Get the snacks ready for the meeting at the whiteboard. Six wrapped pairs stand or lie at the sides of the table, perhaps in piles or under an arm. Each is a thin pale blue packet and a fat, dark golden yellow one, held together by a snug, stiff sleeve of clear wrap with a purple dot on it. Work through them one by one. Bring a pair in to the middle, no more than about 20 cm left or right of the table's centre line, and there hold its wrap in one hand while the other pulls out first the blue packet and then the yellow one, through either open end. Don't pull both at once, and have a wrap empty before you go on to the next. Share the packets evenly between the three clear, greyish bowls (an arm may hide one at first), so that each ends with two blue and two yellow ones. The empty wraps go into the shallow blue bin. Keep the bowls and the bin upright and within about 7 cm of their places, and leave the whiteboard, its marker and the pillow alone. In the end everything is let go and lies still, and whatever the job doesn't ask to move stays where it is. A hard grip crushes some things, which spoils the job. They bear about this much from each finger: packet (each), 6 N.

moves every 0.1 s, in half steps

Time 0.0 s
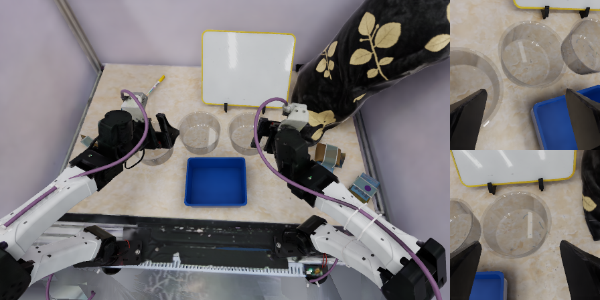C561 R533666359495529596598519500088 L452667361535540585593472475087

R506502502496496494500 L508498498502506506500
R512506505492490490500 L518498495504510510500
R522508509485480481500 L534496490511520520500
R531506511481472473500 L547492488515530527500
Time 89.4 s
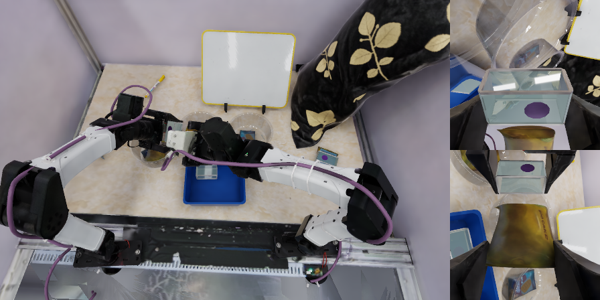C561 R477668352432550553517439578068 L459686368544576547519441578074

R557502523484510503500 L508498496500506504490
R574506537478516505500 L516498491500510508490
R564510537478514505500 L520496491500512510490
R562518533474512507500 L531492488503520518490
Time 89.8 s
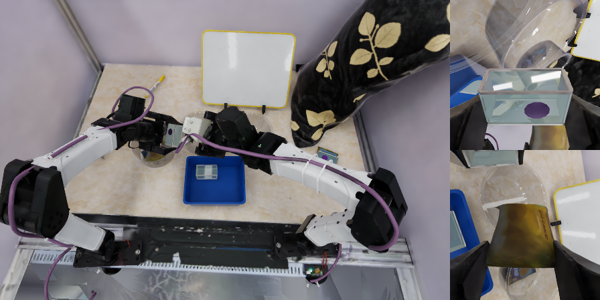C561 R489668358437553557526445579068 L459688366542579544523444580074

R558522531472510507500 L547484488507528522490
R549518526474508509500 L546480490509530522490
R556516531474510509500 L545486486507532524490
R554514532474510509500 L541494480505532528490
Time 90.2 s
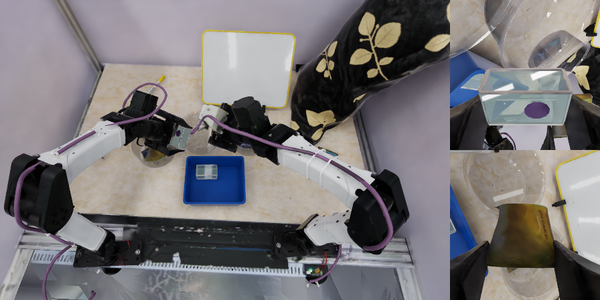C561 R498672364441557557533454582068 L465688364541582540537445575074

R545510528476508509500 L535494482505530526490
R550510536476510511500 L539496478507532526490
R548510540475510511500 L539496476507534528490
R538510538476508511500 L533494480507530526490
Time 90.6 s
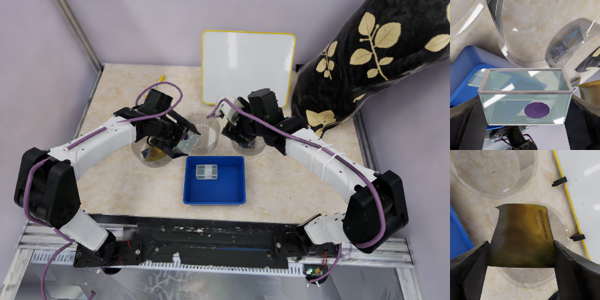C561 R508674368444562555542463583068 L470689361536587534554451568074

R542520540473510511500 L541496478507534528490
R540528538471510513500 L541498474507536530490
R527522529475506513500 L533498480505528526490
R527534531473508513500 L537500474505532528490
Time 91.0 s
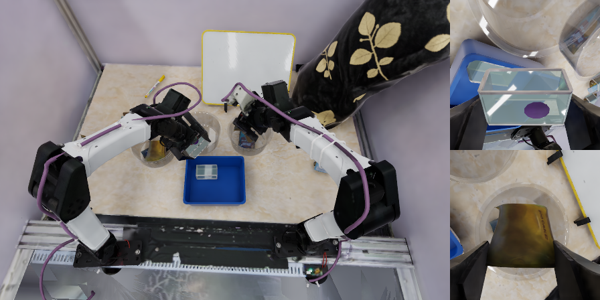C561 R517679375447567553551475582068 L477691357530590530571457556074

R523542531469510513500 L537502472506534532490
R520560533467510516500 L541500470508538534490
R515574531467510516500 L545502468508540536490
R509562522473508513500 L531500473505532530490
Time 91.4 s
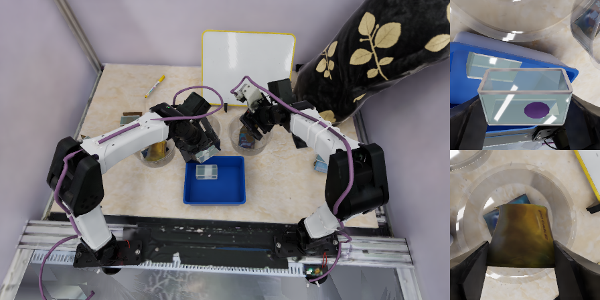C561 R523690379450573546558490581068 L485693352522594526586469540074

R499558518481504513500 L529500475506534532490
R491556518487502513500 L529500473506536536490
R489550519493500512500 L537502468508540540490
R493552514494500510500 L542506458506544542490
